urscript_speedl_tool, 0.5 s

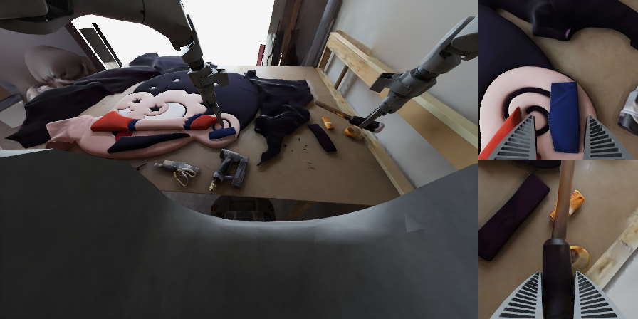R 599 423 534, 8 97 24, 70 -23 68, 45. L -97 433 580, 22 97 6, 25 0 -97, 73. Base. Head 0 54. Camera 557, 0 80 60, 100 0 0

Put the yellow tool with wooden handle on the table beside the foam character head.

speedl(in_tool([0.000, 0.000, 0.000, 0.00, 0.00, 0.00]), a=5) # right
rq_move(255) # right
speedl(in_tool([0.000, 0.000, 0.000, 0.00, 0.00, 0.00]), a=5) # left
rq_move(98) # left
set_base([0.001, 0.050, 0.044])
set_head([0.00, 0.00])
